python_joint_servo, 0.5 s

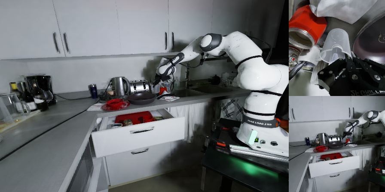R joints -35 41 23 -84 -17 155 -8, 810 -240 133, 53 -8 -84, 2 100 -8, 7. Camera 85 759 338, 64 -73 -24, -76 -65 -7
arm.servo_j([-0.618, 0.711, 0.394, -1.468, -0.291, 2.698, -0.143])
arm.gripper.move(0.007)

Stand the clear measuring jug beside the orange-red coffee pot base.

arm.servo_j([-0.646, 0.775, 0.429, -1.439, -0.289, 2.724, -0.240])
arm.gripper.move(0.000)
